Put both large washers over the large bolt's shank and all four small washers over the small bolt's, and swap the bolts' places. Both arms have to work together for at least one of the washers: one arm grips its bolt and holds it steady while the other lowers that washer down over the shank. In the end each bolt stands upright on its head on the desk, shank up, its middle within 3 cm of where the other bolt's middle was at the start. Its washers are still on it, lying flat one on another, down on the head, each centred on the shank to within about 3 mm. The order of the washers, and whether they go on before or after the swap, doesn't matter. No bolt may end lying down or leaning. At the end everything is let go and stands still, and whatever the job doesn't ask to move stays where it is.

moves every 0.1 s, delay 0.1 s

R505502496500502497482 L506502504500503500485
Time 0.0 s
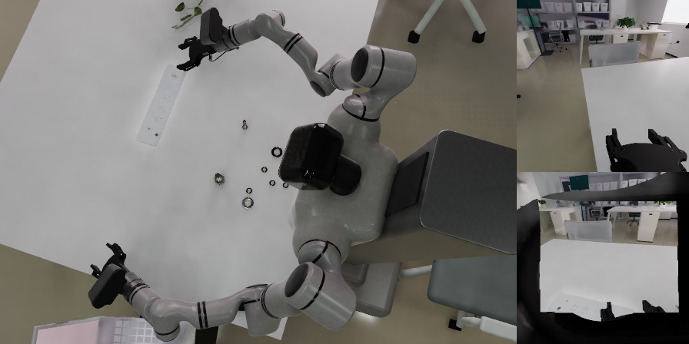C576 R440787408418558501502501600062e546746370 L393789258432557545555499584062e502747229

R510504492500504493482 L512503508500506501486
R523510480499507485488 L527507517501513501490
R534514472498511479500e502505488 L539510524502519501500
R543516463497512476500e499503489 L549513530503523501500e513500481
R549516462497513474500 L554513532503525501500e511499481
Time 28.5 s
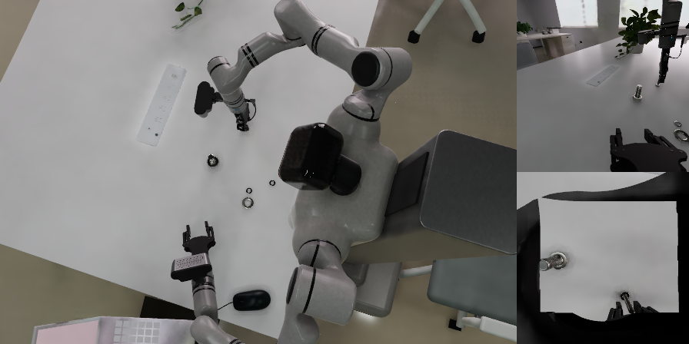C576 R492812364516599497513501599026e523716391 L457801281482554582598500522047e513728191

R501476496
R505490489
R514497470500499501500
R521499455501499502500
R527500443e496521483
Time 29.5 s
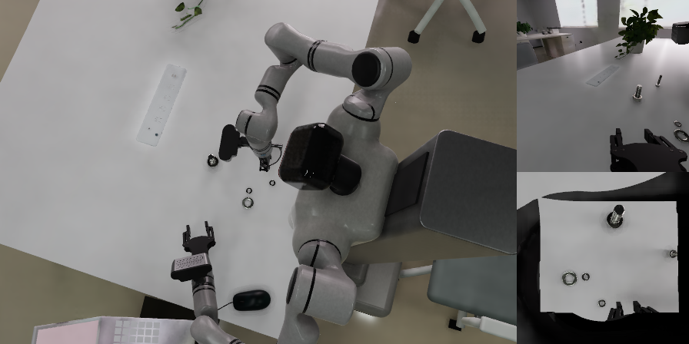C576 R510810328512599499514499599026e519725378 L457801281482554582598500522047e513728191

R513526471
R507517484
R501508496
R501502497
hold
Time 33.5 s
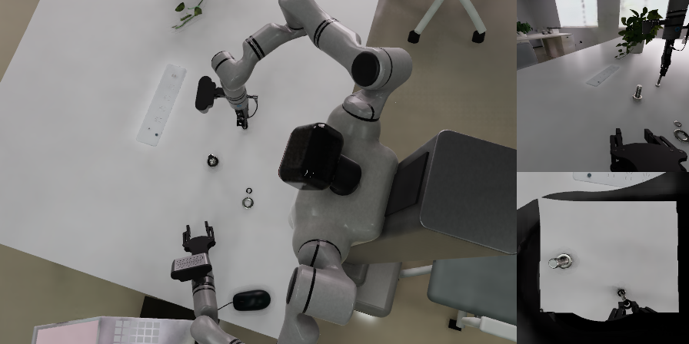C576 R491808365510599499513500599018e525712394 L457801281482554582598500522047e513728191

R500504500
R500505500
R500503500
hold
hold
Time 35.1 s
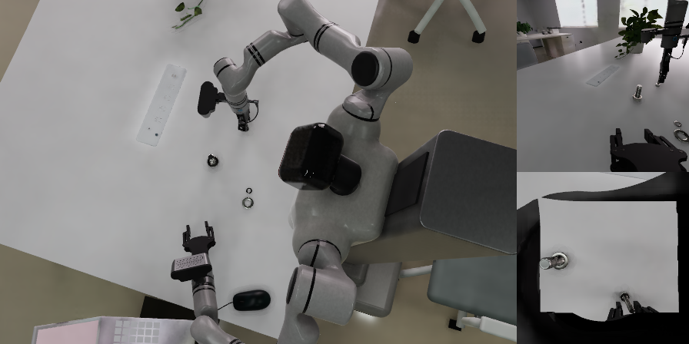C576 R492812364511599499513500599026e525715393 L457801281482554582598500522047e513728191

R498477495500497501500
R500490488500493501500
R503497466500484502500
R503498449500477503500
R504499435499471503500e477515468
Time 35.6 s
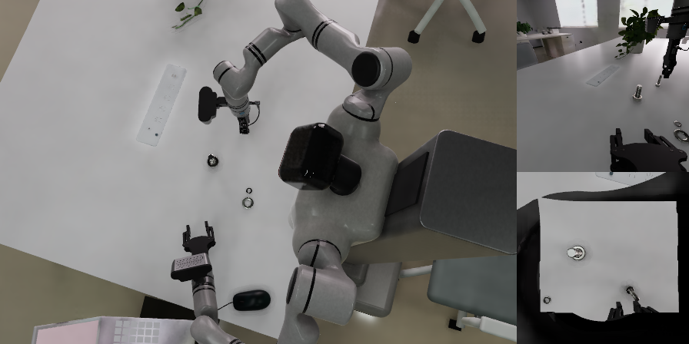C576 R492806356508600500497500600026e521713391 L457801281482554582598500522047e513728191

R503499434499469504500e475516461
R505507429498468504500
R505514431498468504500
R505525439498473503500
R504532447498477502500
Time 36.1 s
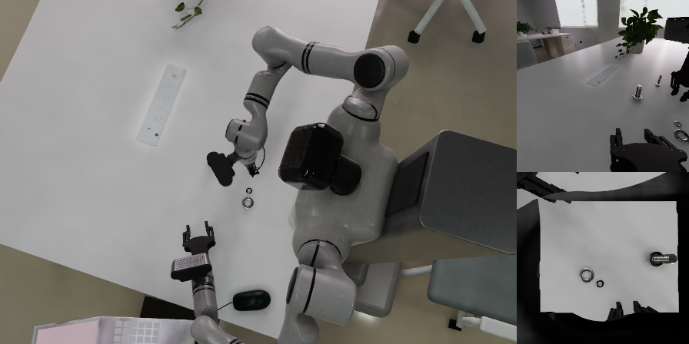C576 R494810324502600501446500584026e511720373 L457801281482554582598500522047e513728191

R503526467499486501500
R502517481499493501500
R500508496
R500502498
hold
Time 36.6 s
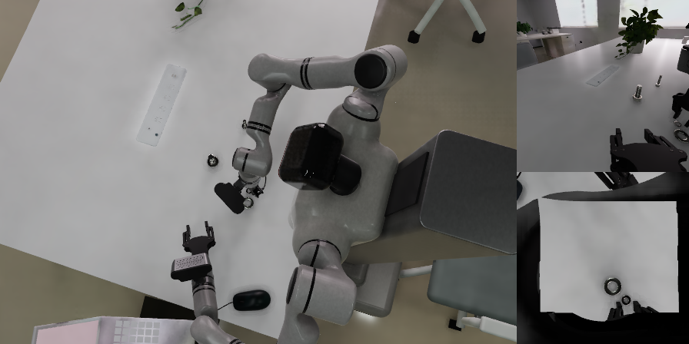C576 R495820312500600500432500573026e510724361 L457801281482554582598500522047e513728191

hold
R498503499
R496507498
R497508498
R499507499
R500505499e496495497
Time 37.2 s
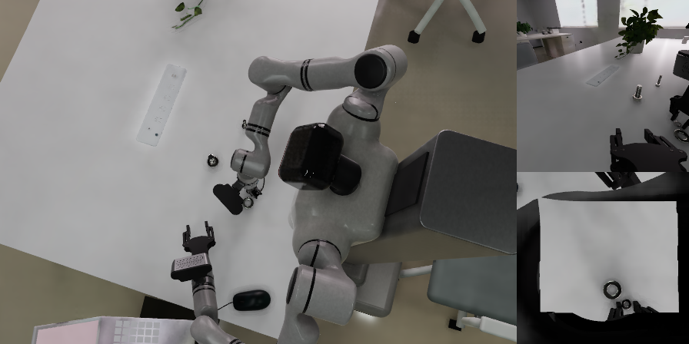C576 R494822311500600500432500573026e510725360 L457801281482554582598500522047e513728191

R500503500e495493498
R499501500500501500484
R499502500500501500484
R499501501500500500490
R499500501500500500492
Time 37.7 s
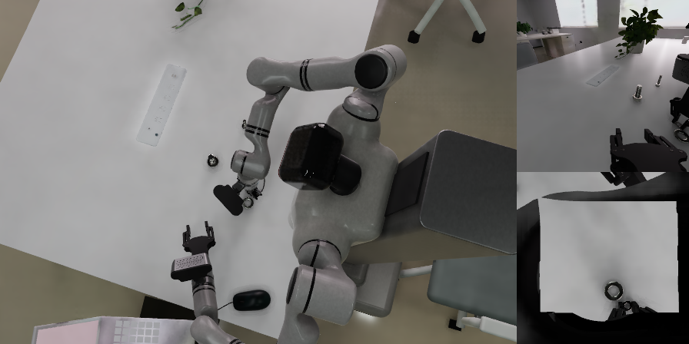C576 R494824311500600499432500573018e509723360 L457801281482554582598500522047e513728191

R499491505500502500492e494489505
R499482509500504500492e492484510
R495465529501512500490
R494453547501521500490
R492465566502528501490
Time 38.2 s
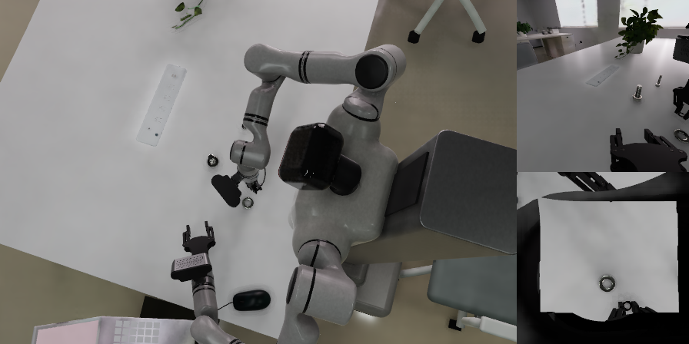C576 R494813317501600499441502581018e508718367 L457801281482554582598500522047e513728191

R493481575502532500490
R495493578501533500490e538495554
R495497576501533500490e543498547
R499501568501530499490
R498500560501527499490
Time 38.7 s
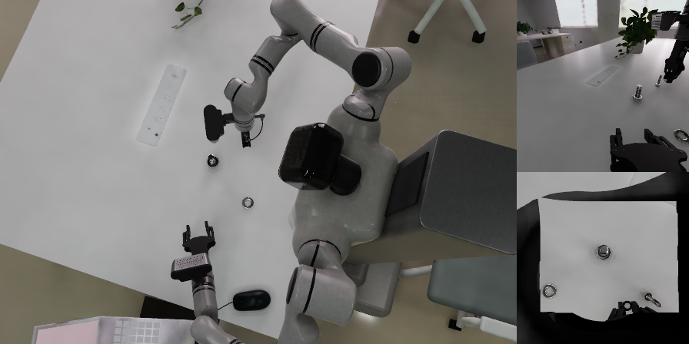C576 R491806352500600500491500600018e521712392 L457801281482554582598500522047e513728191

R499500536500517500490
R500500519500508500490
R500502505
R499504503
R500503501
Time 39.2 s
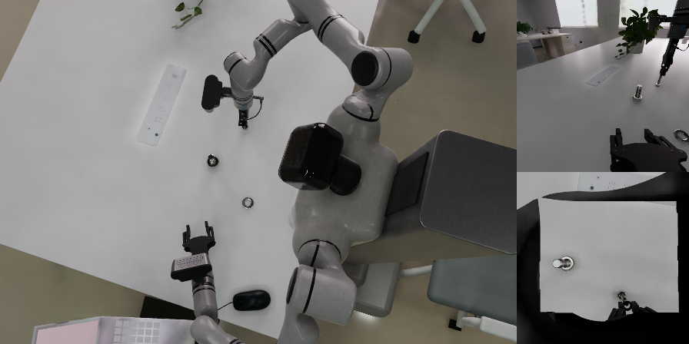C576 R490807365500600500512500599018e529711398 L457801281482554582598500522047e513728191

hold
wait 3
R500501500
R500502500
R500503500
R500504500
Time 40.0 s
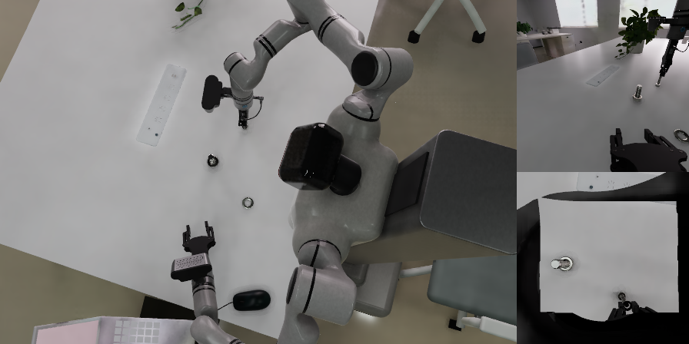C576 R490808365500600500512500599018e529712398 L457801281482554582598500522047e513728191

R500505500
R501505499
R501503499
hold
hold
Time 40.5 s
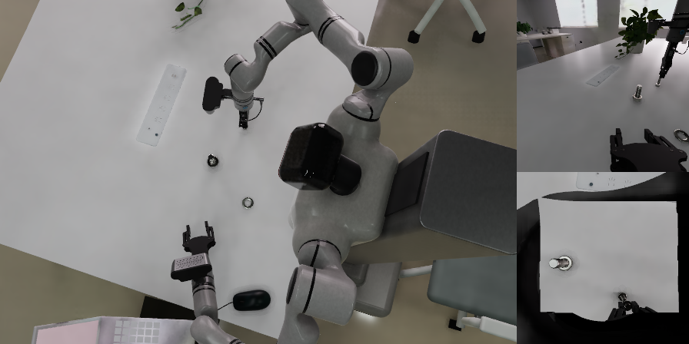C576 R490810365500600500512500599018e529713397 L457801281482554582598500522047e513728191

hold
R500506500
R500511500
R500515500
R500517500
R500514499
R501510499
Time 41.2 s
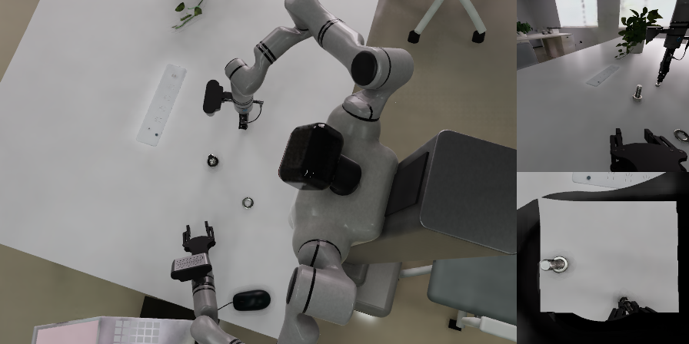C576 R490816365500600500513500599018e529716396 L457801281482554582598500522047e513728191

R499504499500500500514
R499501500500500500508
R498500499500500500480
R499500500500500500473
R499499499500500501486
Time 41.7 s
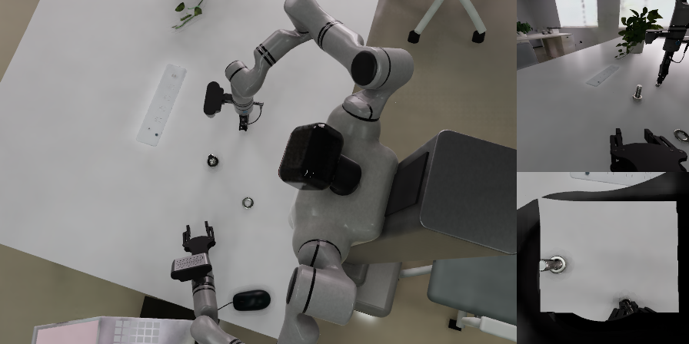C576 R490818365500600500513500599012e529717395 L457801281482554582598500522047e513728191

R499499499500500501492
R499499500500500500492
R500499501500500500492
hold
R499500500
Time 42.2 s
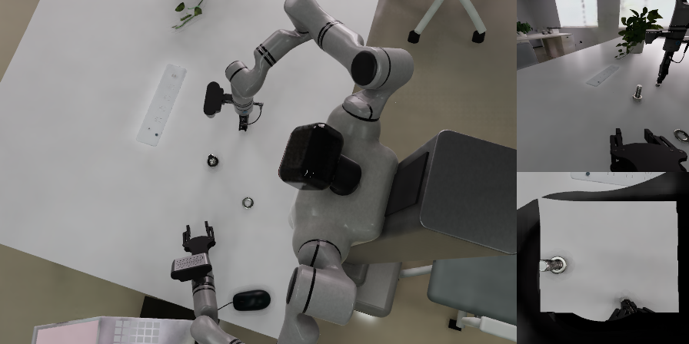C576 R490818365500600500513500599009e529717395 L457801281482554582598500522047e513728191

R498494498
R497487495
R491488481
R486493469
R482497457
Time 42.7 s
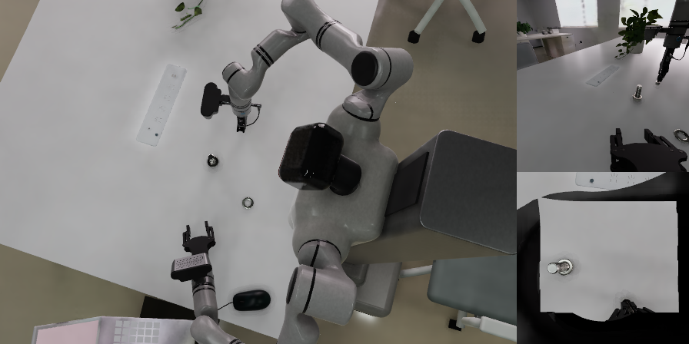C576 R488814361500600500514500599009e526716393 L457801281482554582598500522047e513728191

R481499456
R480500454e475512464
R480500454e477511461
R482500453
R482500453
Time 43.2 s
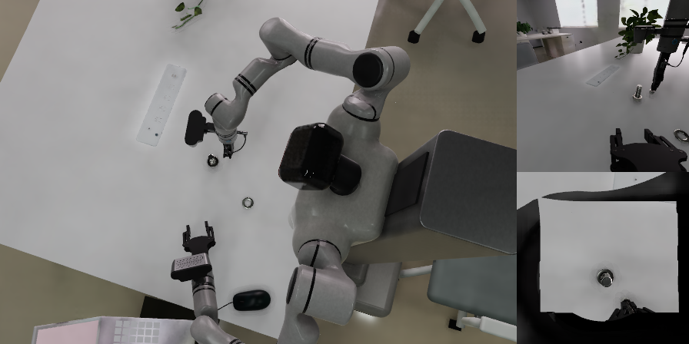C576 R478814340500600500514500599009e514720377 L457801281482554582598500522047e513728191

R482501454
R483503455
R489506466
R494509477
R498508490
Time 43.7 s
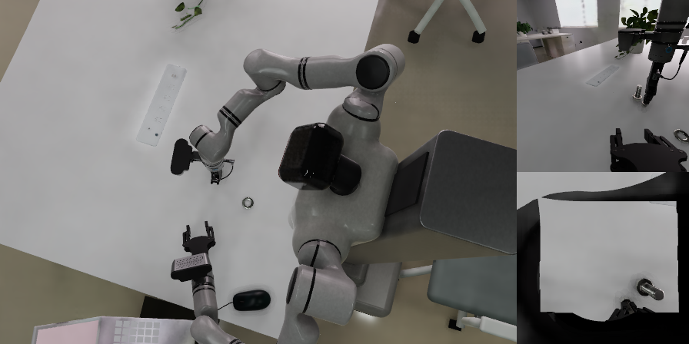C576 R470816322500600500514500599009e506720359 L457801281482554582598500522047e513728191

R500505494
R501503498
R500502499
Re497495499
Re497495500
